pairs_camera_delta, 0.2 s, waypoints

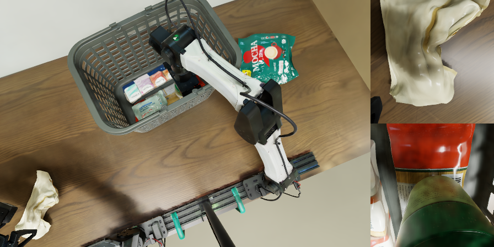R -9 -139 708, 2 20 98, 49 85 -18, 104. L -502 314 599, 8 7 99, 96 27 -9, 94. Camera 776, 1 -21 -98

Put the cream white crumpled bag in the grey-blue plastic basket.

R: position x=+0 y=-22 z=-63 rotation rx=+7.2 ry=-6.2 rz=+0.9 grip=+1 | L: rotation rx=+0.0 ry=-0.1 rz=+0.0 grip=+1
